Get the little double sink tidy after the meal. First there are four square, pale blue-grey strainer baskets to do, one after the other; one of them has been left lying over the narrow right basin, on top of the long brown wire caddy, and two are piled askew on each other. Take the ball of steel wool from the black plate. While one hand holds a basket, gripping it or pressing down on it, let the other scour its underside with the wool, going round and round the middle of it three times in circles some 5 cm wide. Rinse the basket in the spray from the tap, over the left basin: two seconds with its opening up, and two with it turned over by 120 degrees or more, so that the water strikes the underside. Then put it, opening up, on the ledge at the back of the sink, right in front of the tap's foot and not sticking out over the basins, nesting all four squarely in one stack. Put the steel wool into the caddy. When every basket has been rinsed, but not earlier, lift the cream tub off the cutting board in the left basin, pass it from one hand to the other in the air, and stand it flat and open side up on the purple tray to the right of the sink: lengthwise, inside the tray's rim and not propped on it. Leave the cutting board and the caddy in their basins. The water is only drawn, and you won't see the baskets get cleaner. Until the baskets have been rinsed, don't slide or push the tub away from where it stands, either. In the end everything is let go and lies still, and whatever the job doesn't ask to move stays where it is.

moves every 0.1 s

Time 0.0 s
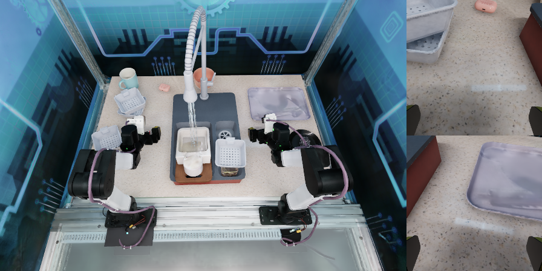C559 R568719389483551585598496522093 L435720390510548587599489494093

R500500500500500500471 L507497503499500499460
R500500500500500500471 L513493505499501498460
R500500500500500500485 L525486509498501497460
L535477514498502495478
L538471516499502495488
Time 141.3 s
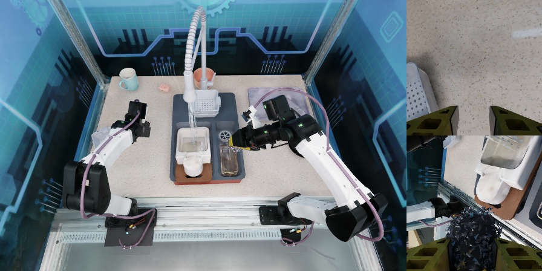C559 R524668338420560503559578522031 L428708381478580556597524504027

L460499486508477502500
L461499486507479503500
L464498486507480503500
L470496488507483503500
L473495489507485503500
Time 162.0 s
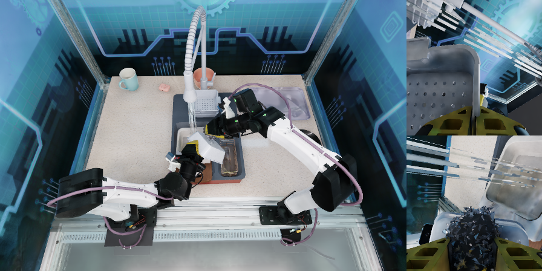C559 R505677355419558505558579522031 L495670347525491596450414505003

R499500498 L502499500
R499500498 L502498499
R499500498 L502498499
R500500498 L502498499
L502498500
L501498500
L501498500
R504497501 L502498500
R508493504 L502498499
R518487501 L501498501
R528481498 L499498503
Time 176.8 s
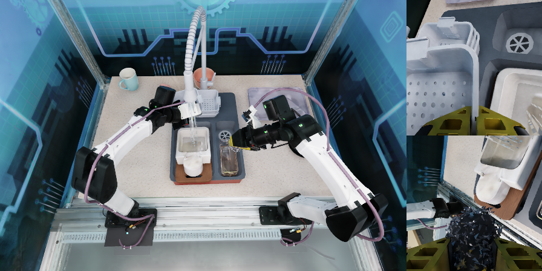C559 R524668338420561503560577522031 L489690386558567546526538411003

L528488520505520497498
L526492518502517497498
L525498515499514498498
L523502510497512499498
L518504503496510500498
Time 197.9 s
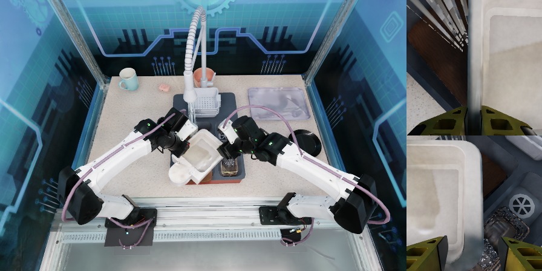C559 R520691352452577542568503574044 L480696350527592528574498432010

R483511514500500505500
R483511514500500504500
R484512513499500503500
R488509510499499503500
R489507509500499503500
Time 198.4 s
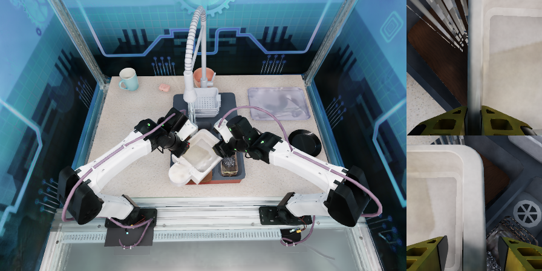C559 R516695355451576542568504573044 L480696350527592528574498432010

R490507507
R490508508
R491509508
R491510507
R492508506
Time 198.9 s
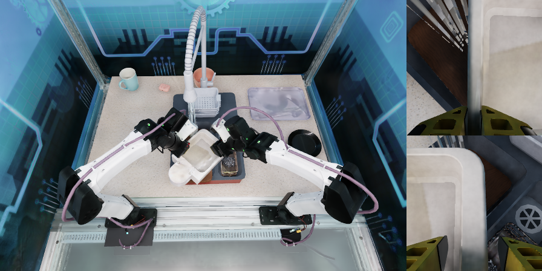C559 R514697357450576542568504573044 L480696350527592528574499432010

R493506505
R494504505
R495504504
R496504503
R496504503
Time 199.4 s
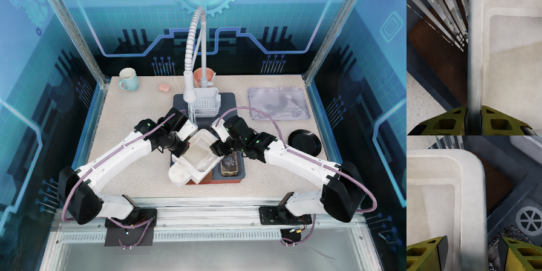C559 R513697357450575542568504573044 L480696350527592528574499433010

R496504502
R497504502
R498502501
hold
hold
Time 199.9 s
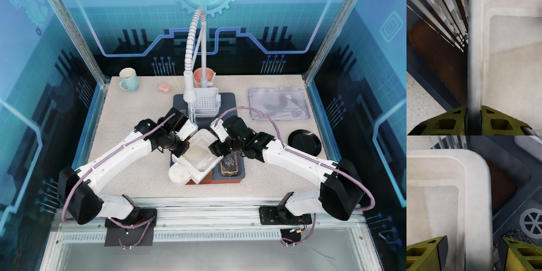C559 R512698358448575541567505574044 L480696350527592528574499433010

hold
hold
hold
R501501501499501500460
R501500501500501500460
R500500500500500500477
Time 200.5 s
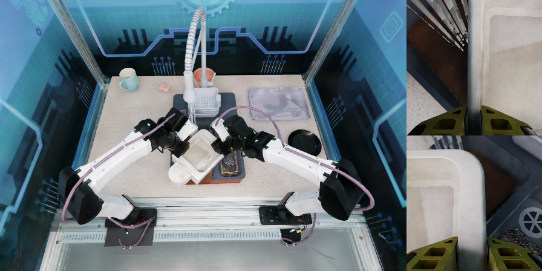C559 R512699358448575541568507573020 L480696350527592528574499432010

R499499499501500500481
R500499500501500499481
R500499500501500499481
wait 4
L500500500500500499525
L500500500500500499525
L500500500500500500519
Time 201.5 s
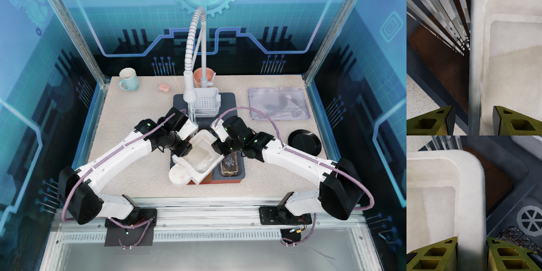C559 R513699358450576542568504573020 L481696351528591530574499432033

R498497500 L497502497
R498496500 L496502496
R498496500 L496502496
R498496500 L496502496
R498497500 L496501495
R498496500 L492492493
R498497500 L489482491499499501500
R498497500 L478473495501495499500
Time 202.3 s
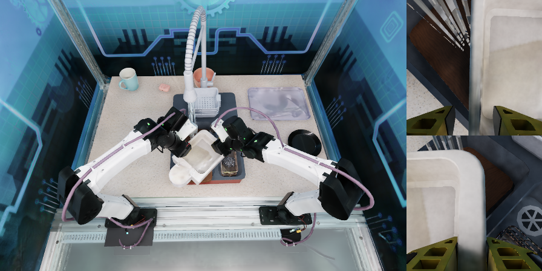C559 R513699358450576541568504573020 L479694350527592528574499433033

R499497500 L469467498504491497500
R499497501 L472474499503491497500
R504498505499500501490 L468484502504488497500
R509499510498501501490 L464493507504485497500
R511499512 L464498508504485498500
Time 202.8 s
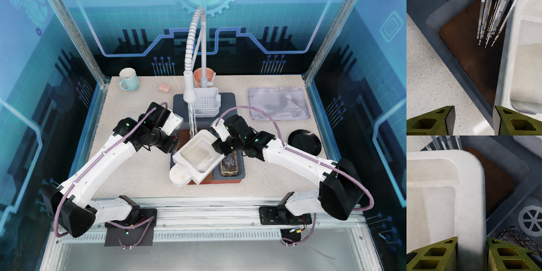C559 R514699359449576540568507573020 L468686352526589538583499444033

R518500518497502500490 L460503506504483498500
R524502521496501500490 L460505506505482498500
R522502520496501500490 L465505507506484498500
R525501522496500500490 L466501509508483498500
R525501521496499500490 L467501509509484498500
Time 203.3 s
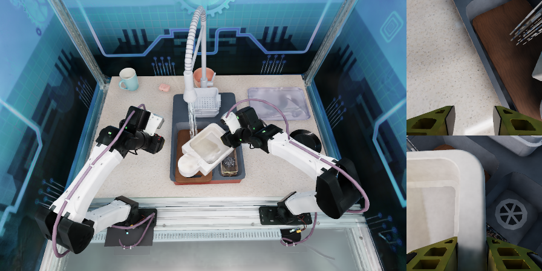C559 R524701367451577540572510569020 L454687352521587545593497462033

R522500519496498501490 L471501509508486498500
R526501519497499500490 L477501508507488499500
R527502518497498500490 L486500507506492499500
R526502517497498499490 L489502507505494500500
R530503519497499499490 L491501506505495500500
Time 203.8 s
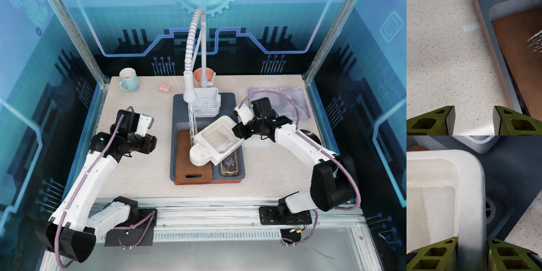C559 R536701376452578540575512566020 L448687353517584551596497473033

R530503519497498499490 L493501506504496501500
R532504518497498499490 L495500506504497501500
R534504518498499499490 L495501506504497501500
R534504517498500500490 L495501506504497501500
R534504517497500500490 L495501505504497501500
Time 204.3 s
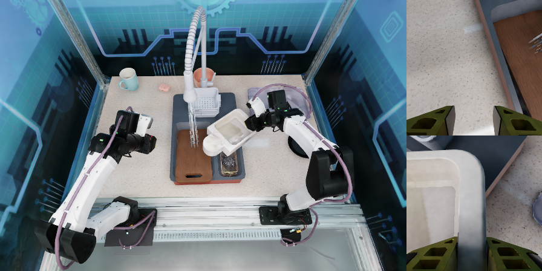C559 R551702386455579543578510562020 L447687353517584552596497474033

R523503512497499500490 L496500505503498501500
R523503512497500501490 L497499504502498501500
R525504512497500501490 L498499503
R533504517496502502490
R528504513497502501490
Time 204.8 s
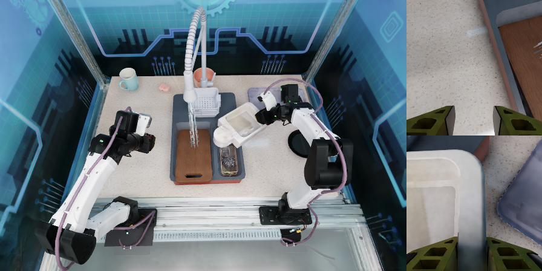C559 R562703393458578546580509559020 L446687355515583554597498476033

R526504513497503502490
R525504514497504503490
R530504520497505503490
R526504515496505503490
R526504516497506503490
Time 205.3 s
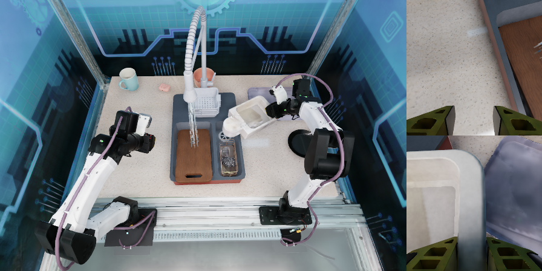C559 R576703403463578550586509550020 L446687355515583555597498476034

R525504517497507504490
R530505522497509505490
R524506516496507505490
R524506518497509505490
R525507520498510505490
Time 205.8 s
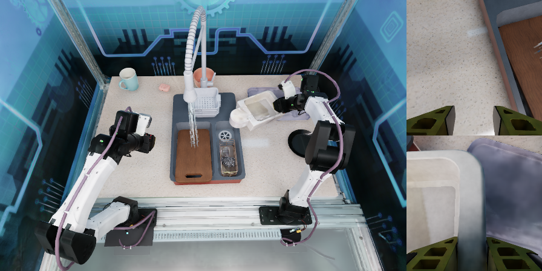C559 R586704410467577554590510542020 L446687355515583555597498476034

R529507525498512506490
R536510528499514505490
R539511529500515505490
R539513528501516504490
R541515526501516503490
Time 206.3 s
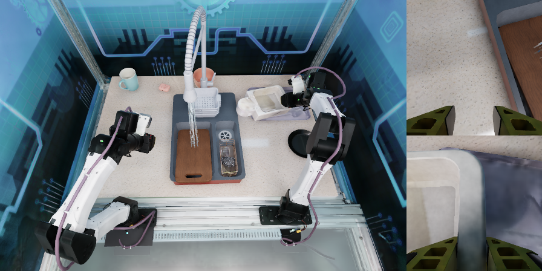C559 R598708420472576559595514528020 L446687355515583555597498476034

R542517525502516502490
R545518525502516501490
R535513519502513500490
R535513517502512500490
R534512515502511499490
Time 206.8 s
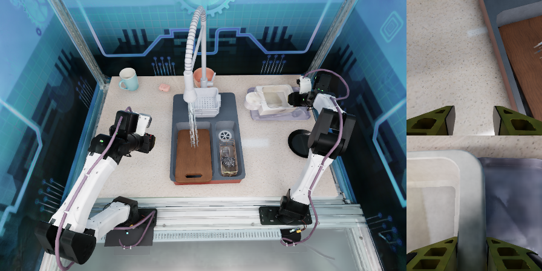C559 R610715426480575563598514515020 L446687355515583555597498476034

R534513515503511499490
R534514513502510499490
R530512511502509499490
R522507509501507499490
R519505508501506499490
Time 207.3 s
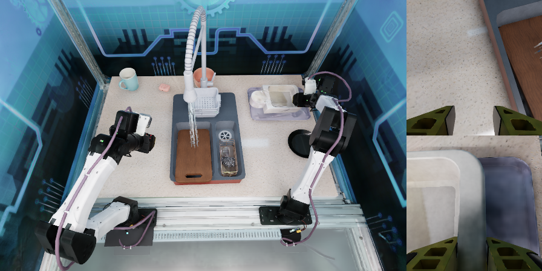C559 R618719429486574565599513507020 L446687355515583554597498476034

R518504508502506500490
R519506508502506500490
R520508506501506500490
R519509506500506500490
R519507506501506499490
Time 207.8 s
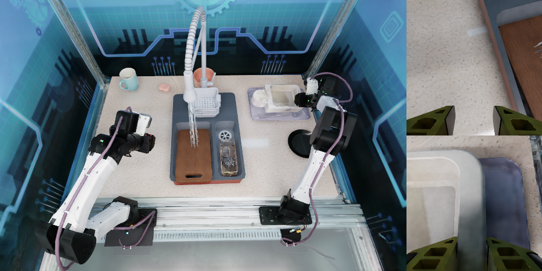C559 R621720430488574567599513505020 L446687355515583554597498476034

R517506506501506499490
R515504505501505499490
R513505504500505500490
R512505504500504500490
R511504504500504500490
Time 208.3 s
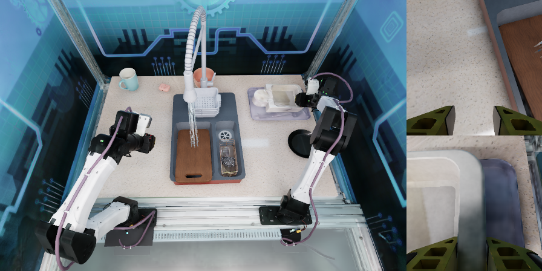C559 R622721430489573567599512503020 L446687354515583554597498476034

R511504504500504500490
R511503504500504500490
R510503502500504500490
R507503501
R503501501
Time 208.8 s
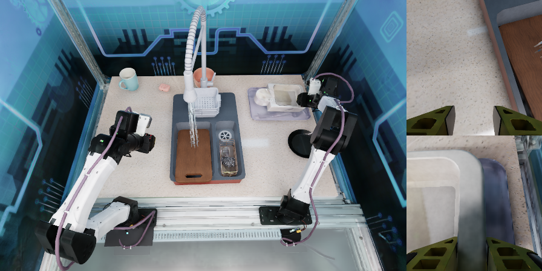C559 R625722431492574567599512499020 L446687354515583554597498476034

hold
hold
R498499501
R498499501
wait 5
R499503500
R499506501499499499490
R499511501498499499490
R499515500497499498490
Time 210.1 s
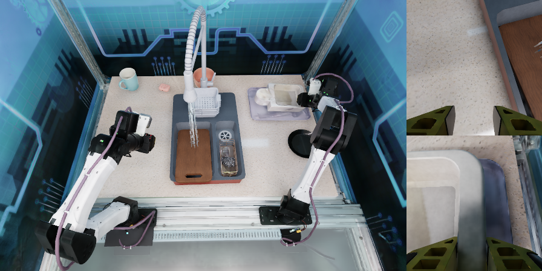C559 R626723431492574567599512499020 L446687354515583554597498476034

R500515499496499498490
R500513499497499498490
R499509500498499498490
R498508499497498498490
R498510500497498497490
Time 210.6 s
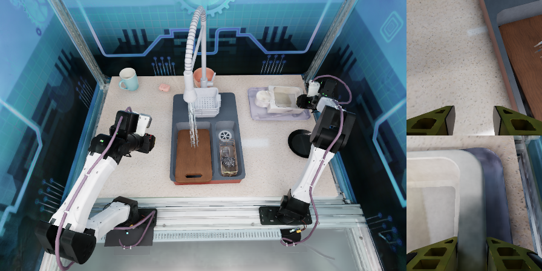C559 R627727431493575565599511497020 L446687354515583554597498476034

R497511500497498497490
R496510498497498498490
R495508498497497498490
R496506498498497498490
R496506498498497498490
R495506498498497498490
R496506498498497498490
R496506498498498498490
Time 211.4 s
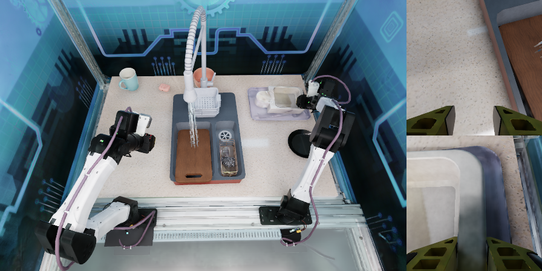C559 R627728432494576565599510497020 L446687354515583554597498476034

R496506497498498499490
R496506497498498499490
R497507497498498499490
R498506497
R498506496
R498507496
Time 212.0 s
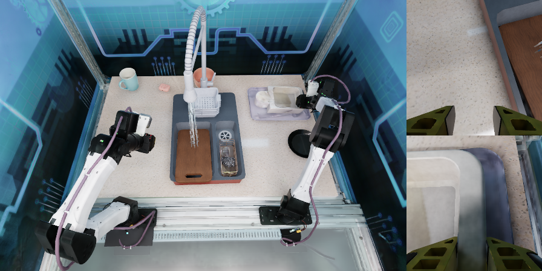C559 R626727432494575565599510498020 L446687354515583554597498476034

R498507496
R499507496
R499507496
R499507496497500500490
R500505496498500500522
R500504497498500500522
R501502499499501501518
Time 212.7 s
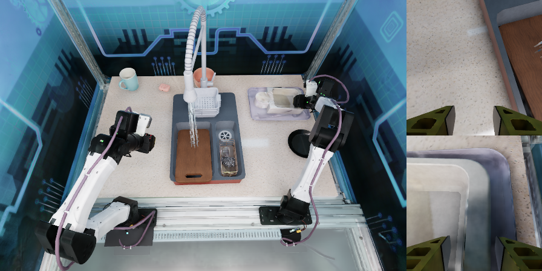C559 R625728432493576565600507502040 L446687354515583554597498476034

R504498499500504503500
R506490497500506504500
R507482495500506504500
R506467489501506504500
R505451485501506504500
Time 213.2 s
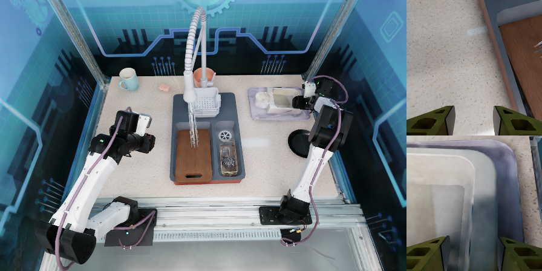C559 R624729431493578563600507503040 L446687354515583554597498476034

R500438480503505502500
R496430476505505501500
R492431473506505501500
R490439472505505501500
R488449471504505501500
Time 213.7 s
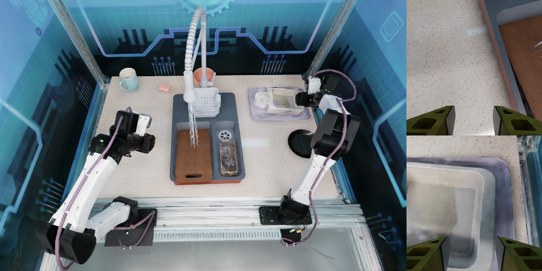C559 R621712423494576565600505504040 L446687354515583554597498476034

R486455469503504501500
R485458468503504501500
R487457468504505501500
R487457467505505501500
R488459468505505501500
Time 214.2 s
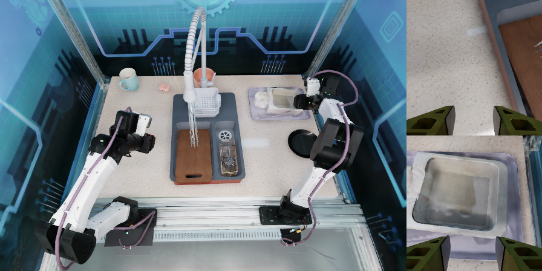C559 R614703412495576565600502506040 L446687354515583554597498476034

R493466476504505502500
R494471478504505502500
R495476479504505502500
R494478477503505502500
R495474481504505502500
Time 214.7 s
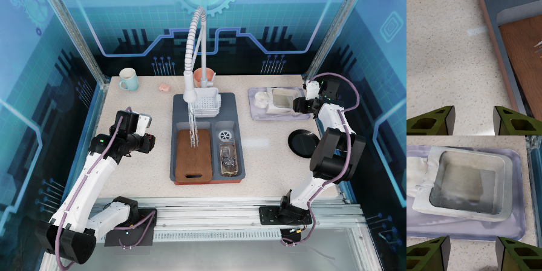C559 R610699405495576565600501507040 L446687354515583554597498476034

R497473484505506502500
R497476485504506502500
R498479485504506502500
R498480485504506503500
R499480485504506503500
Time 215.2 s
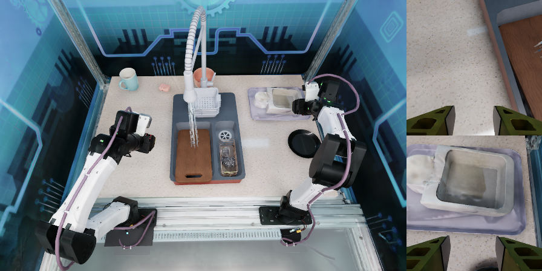C559 R608697402496575566600499507040 L446687354515583554597498476034

R500479489504506503500
R501479491504506503500
R501481491504505503500
R501481491504505503500
R501481491504506503500
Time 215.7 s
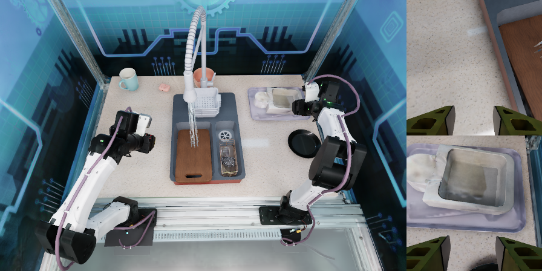C559 R607696401496575566600499507040 L446687354515583554597498476034

R501481492504506503500
R502482493504506503500
R502483493504506504500
R502483493504506504500
R502484494503505503500
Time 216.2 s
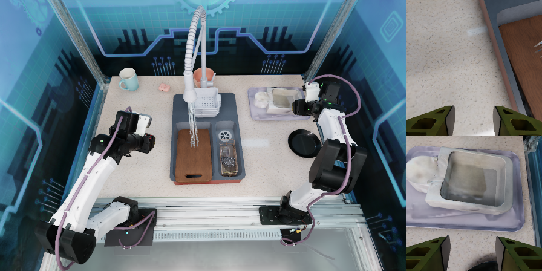C559 R607694399497574568600498506040 L446687354515583554597498476034

R502489497502504503500
R501496499501503503500
R502501500500502503500
hold
hold
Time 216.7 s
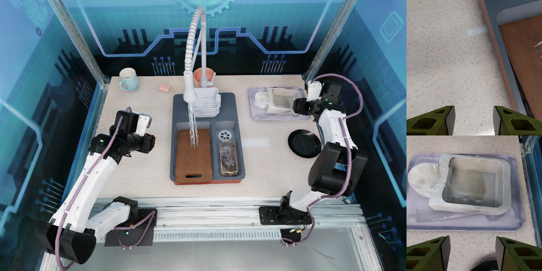C559 R607692399497573569600501503040 L446687354515583554597498476034

hold
hold
hold
hold
hold
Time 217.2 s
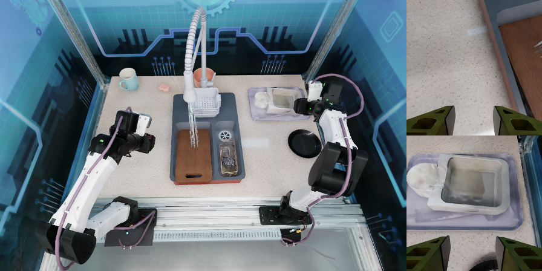C559 R607692399497573569600501502040 L446687354515583554597498476034

hold
hold
hold
hold
hold
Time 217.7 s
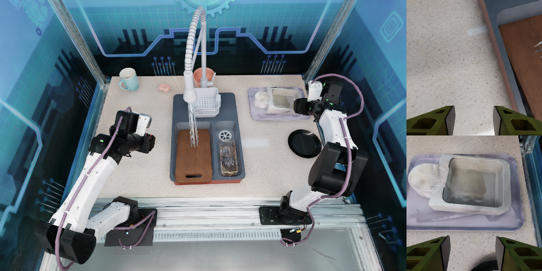C559 R607692399497572569600502503040 L446687354515583554597498476034

hold
hold
hold
hold
hold
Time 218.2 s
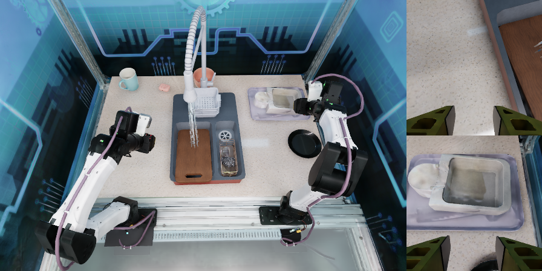C559 R607692399497572569600502503040 L446687354515583554597498476034

hold
hold
hold
hold
hold
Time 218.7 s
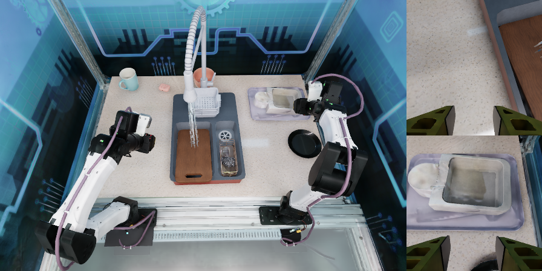C559 R607692399497573569600502503040 L446687354515583554597498476034

done
